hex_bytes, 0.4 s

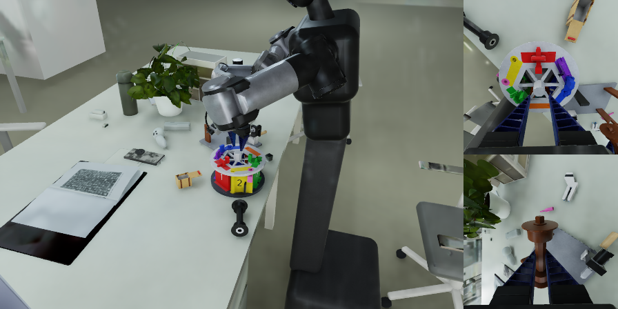R 22 679 1436, -40 77 50, 82 54 -17, 20. L 20 676 1106, 0 100 0, -63 0 77, 40. Camera 834, 0 54 84, 100 0 0

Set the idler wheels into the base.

50C7EC9BE93F7C3D84F6080080080080080080098E
